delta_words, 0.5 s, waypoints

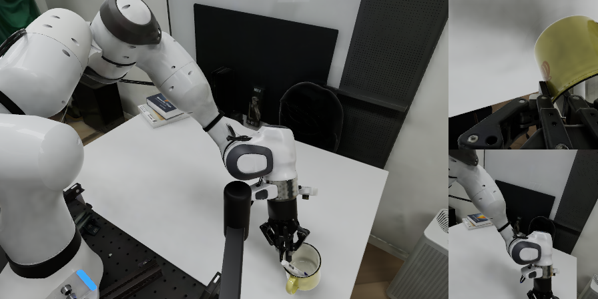R 161 697 451, 10 86 -49, 79 -37 -49, 10. Camera 809, 0 60 80, 100 0 0

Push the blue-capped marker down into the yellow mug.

R right 8 down 17 near 37 tipnear 9 ccw 5 tipleft 11 close 10
